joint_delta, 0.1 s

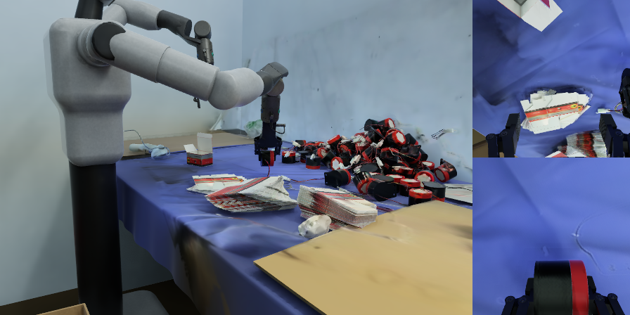R joints 66 30 -67 -74 13 61 59, 526 -109 63, 15 31 -94, 89 -46 -1, 40. L joints -132 30 130 -94 126 -14 63, 411 83 230, -2 -26 -96, 89 -44 10, 72. Camera -222 -1248 314, 48 86 -18, 87 -48 0

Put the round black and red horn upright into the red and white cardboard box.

R501500501499500500498460
